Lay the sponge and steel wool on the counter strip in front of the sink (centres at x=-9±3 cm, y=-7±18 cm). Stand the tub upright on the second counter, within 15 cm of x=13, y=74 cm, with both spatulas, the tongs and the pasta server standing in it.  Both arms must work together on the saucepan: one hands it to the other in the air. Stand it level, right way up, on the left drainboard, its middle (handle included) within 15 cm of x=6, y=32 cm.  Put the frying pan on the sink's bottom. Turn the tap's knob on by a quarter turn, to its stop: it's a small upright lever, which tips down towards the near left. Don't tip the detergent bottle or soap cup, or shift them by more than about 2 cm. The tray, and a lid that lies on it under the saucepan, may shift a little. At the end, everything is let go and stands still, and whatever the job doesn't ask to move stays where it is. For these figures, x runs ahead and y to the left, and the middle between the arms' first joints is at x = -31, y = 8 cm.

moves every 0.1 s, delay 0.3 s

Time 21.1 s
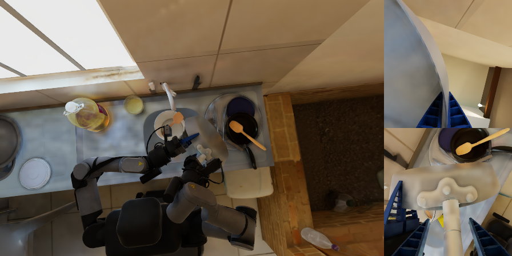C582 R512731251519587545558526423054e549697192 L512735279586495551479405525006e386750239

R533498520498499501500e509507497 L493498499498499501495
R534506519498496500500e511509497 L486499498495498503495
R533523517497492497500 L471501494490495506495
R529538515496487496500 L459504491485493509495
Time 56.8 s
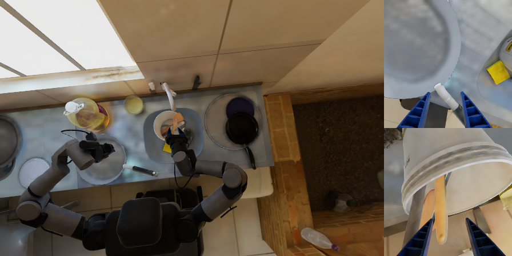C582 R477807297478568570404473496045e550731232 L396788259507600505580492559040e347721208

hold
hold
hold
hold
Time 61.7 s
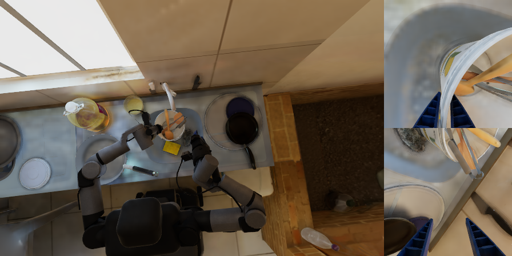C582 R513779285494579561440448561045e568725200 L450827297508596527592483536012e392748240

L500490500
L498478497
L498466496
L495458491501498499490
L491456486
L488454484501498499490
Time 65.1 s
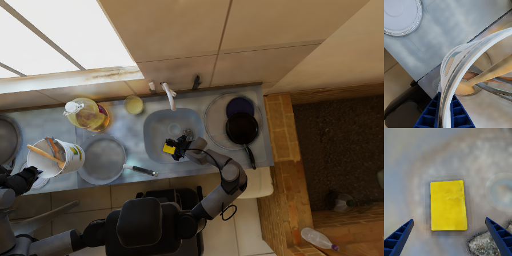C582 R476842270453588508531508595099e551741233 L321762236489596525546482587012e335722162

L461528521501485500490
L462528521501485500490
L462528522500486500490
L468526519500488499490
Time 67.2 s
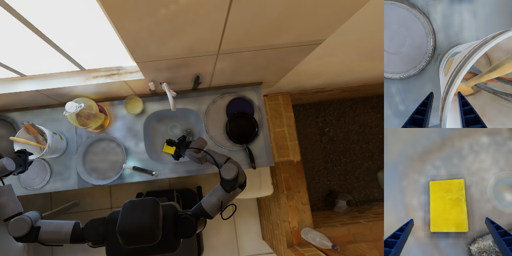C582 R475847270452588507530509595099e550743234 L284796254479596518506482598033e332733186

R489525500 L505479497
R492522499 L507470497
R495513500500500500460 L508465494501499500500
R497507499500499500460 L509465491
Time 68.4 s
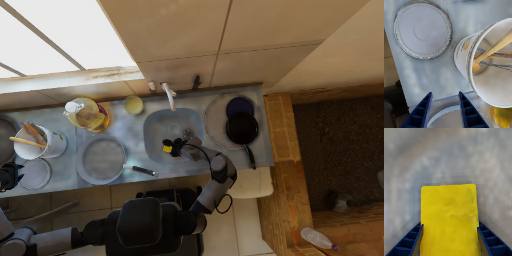C582 R469863271451587504528511595065e541755241 L292772236479596518505483598035e333723169

hold
hold
hold
hold
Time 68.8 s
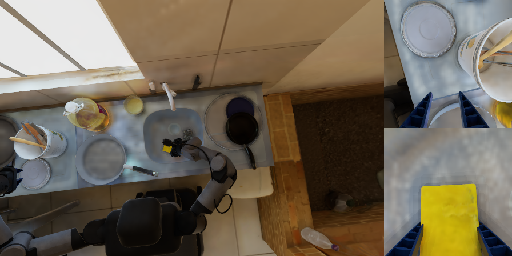C582 R469863271451587505529511595065e541755241 L293770233479596518505483598035e334722166

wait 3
R501495498
R502489498
R504474500
R505463501500499500490
R505455499500497500490
R504451496501496500490
R503448491502494501490
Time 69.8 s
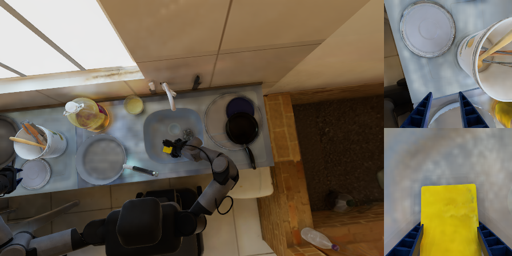C582 R470857269452588503528512595065e544750239 L293770233479596518505482598035e334722166

R503447487502492501490
R505450483501491501490
R505453481501491501490
R508467473502490501490
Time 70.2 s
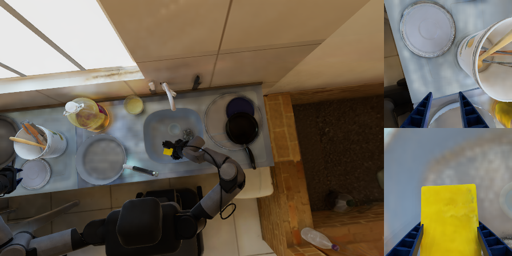C582 R473838265452588499521513597065e550739234 L293770233479596518505482598035e334722166

R511478467502488501490
R515491460500488500490
R515498460501489501490
R512506465501492500490
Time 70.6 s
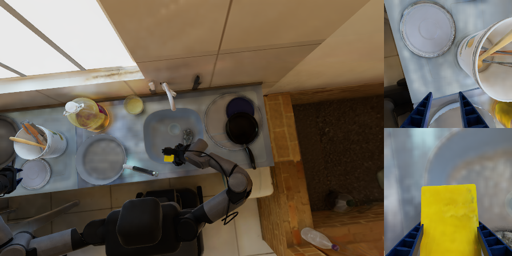C582 R476823254452588492506512599065e556732225 L293770233479596518505482598035e334722166

R510512472500494500490
R505516483500497500490
R503519491
R501515495499500500535
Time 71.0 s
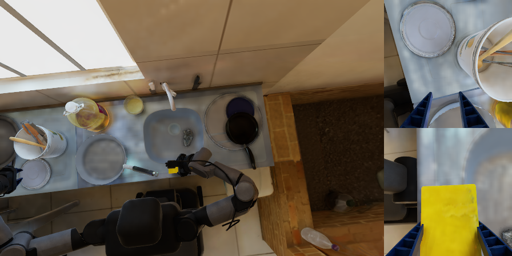C582 R481824239454588486491511599065e562731217 L293770233479596518505482598035e334722166

R500511496499499500535
R500505499500500500529
R500502500500500500509
hold
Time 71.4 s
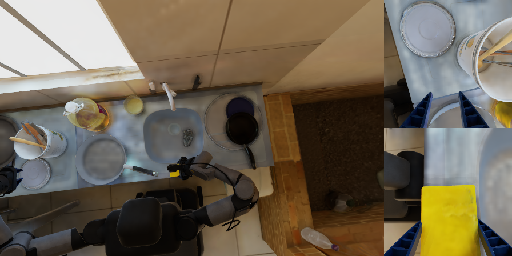C582 R483830235454588485490512599080e563733217 L293770233479596518505482598035e334722166

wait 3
R500494501
R501487501
R504475506502499501500
R505467509503498501500
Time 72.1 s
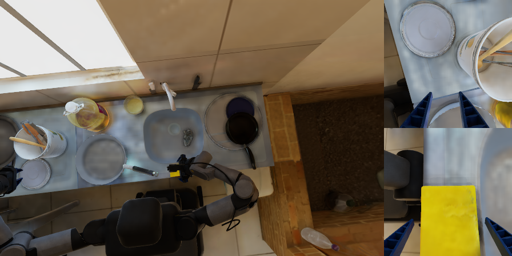C582 R483830235454588484490512599099e563733217 L293770233479596518505482598035e334722166

R507474522506490498485
R509485532508481496485
R510500545511472493491
R512511553513466491500
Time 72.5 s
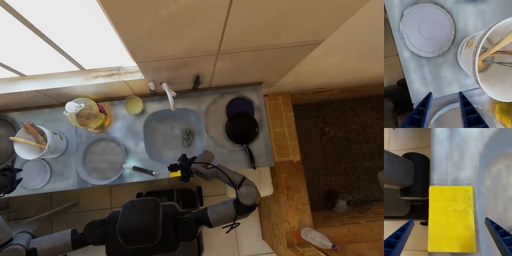C582 R485822237455588484485511598096e563731215 L293770233479596518505482598035e334722166

R512516556513463491500
R511518555512463491500
R509523554511463492500
R508527553511463493500
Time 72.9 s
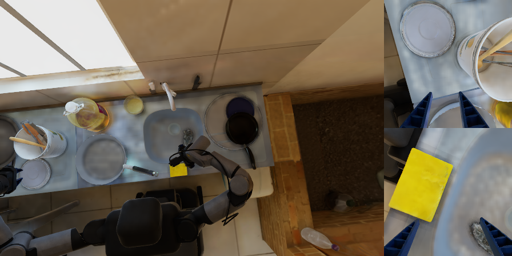C582 R490823255473594482445500583084e555731226 L293770233479596518505482598035e334722166

R507531548510466494500
R506532544508468495500
R504525532505477496500
R503517521504486497500
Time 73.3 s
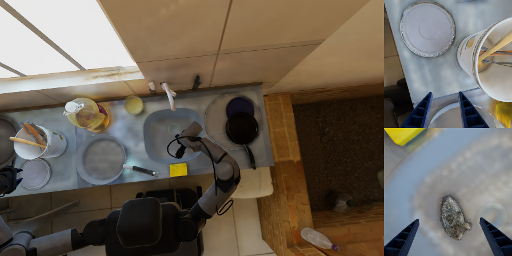C582 R494832277491599489409496541084e542736239 L293770233479596518505482598035e334722166

R502508510502494499500
R501503503
hold
hold
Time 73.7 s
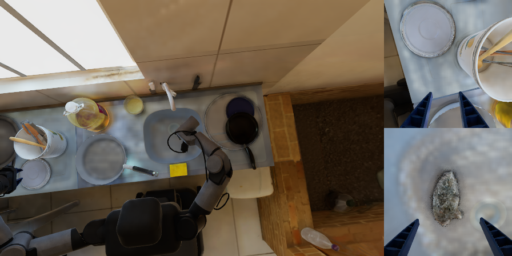C582 R496841289499600495401499511084e534742244 L293770233479596518505482598035e334722166

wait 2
R500507499
R501514498499502500500
R503526497499504499500
R503535497499505499500
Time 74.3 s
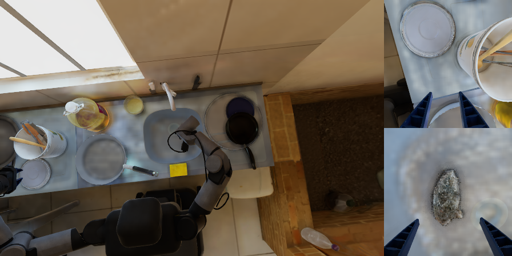C582 R496842289498600495401499511084e533744245 L293770233479596518505482598035e334722166

R503537496499503499500
R502534497
R502528498
R501523498
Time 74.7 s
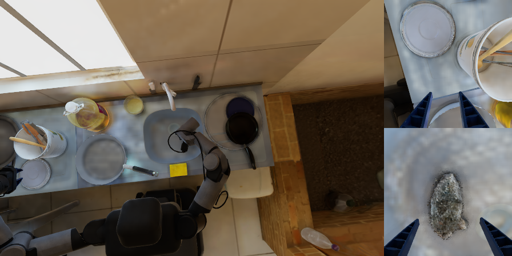C582 R496852288498600494401499516084e532749246 L293770233479596518505482598035e334722166

R501514499499501500460
R501507499499500500460
R501502500500500500460
R500500500500500500460
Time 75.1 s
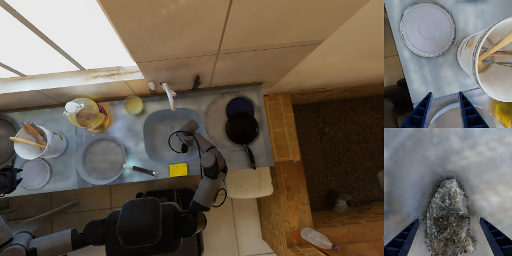C582 R496863288499600494401500517077e529755247 L293770233479596518505482598035e334722166

R500500500500500500460
R500500500500500500460
R500500500500500500460
R500494501
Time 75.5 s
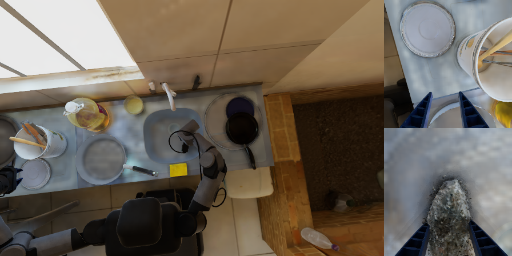C582 R497864287499600493401500517049e529756247 L293770233479596518505482598035e334722166

R500488501
R500474502
R500463502501501500490
R501456498502506500490
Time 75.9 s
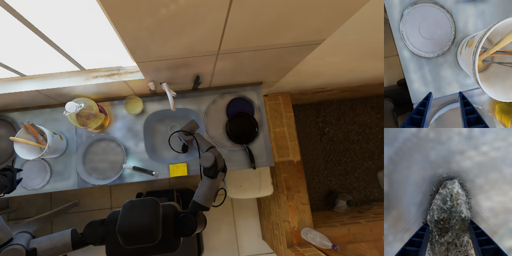C582 R497863287499600493401500517049e529755247 L293770233479596518505482598035e334722166

R503454493502510500490
R509455483501516500490
R512457475501522500490
R515458470500525500490
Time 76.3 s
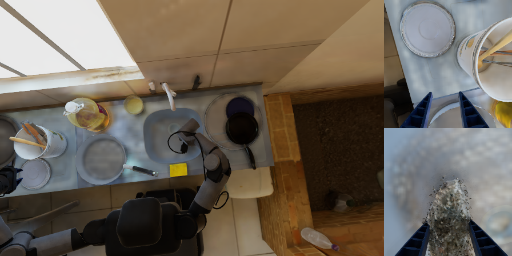C582 R497849286499600494403500523049e534745244 L293770233479596518505482598035e334722166

R515459469500526500490
R516466466501528500490
R516473463501529501490e532487464
R518484460501530500490e532494462
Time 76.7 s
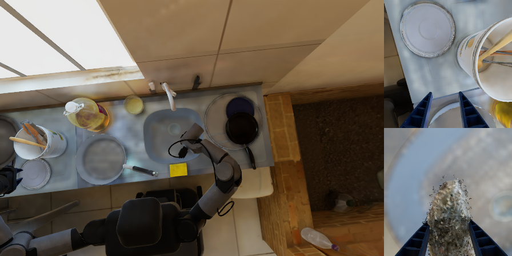C582 R502832275497600494416501554049e545733236 L293770233479596518505482598035e334722166

R517492459501530500490
R517498456500529501490
R518500457500530501490
R515506465500523500490
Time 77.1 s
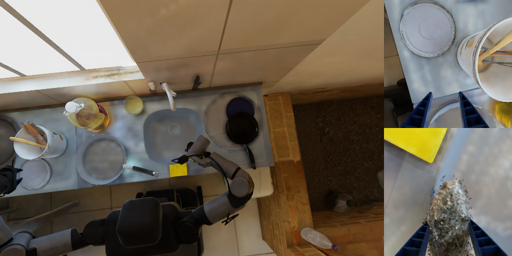C582 R509823259495600497449500586049e557728222 L293770233479596518505482598035e334722166

R511510472500516500490
R506516482500509500490
R503519489500503500490
R501516493499500500535
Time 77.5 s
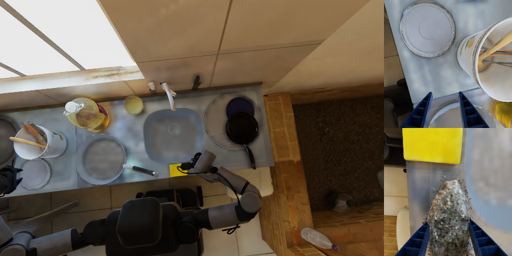C582 R515824244494600499484500599048e566729208 L293770233479596518505482598035e334722166

R500511495499500500535
R500505498500500500529
R500502499500500500509
hold
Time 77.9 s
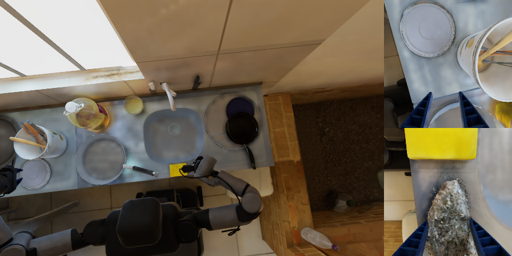C582 R517830240494600499489500599064e567730206 L293770233479596518505482598035e334722166

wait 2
R501494500
R501488499
R501475502
R502466504502501501500
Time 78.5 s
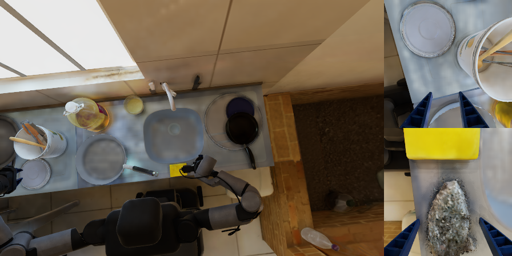C582 R517831240494600499489500599082e567730206 L293770233479596518505482598035e334722166

R512469515508504502460
R522476523513506503460
R535488530517511502460
R544496536521514502475
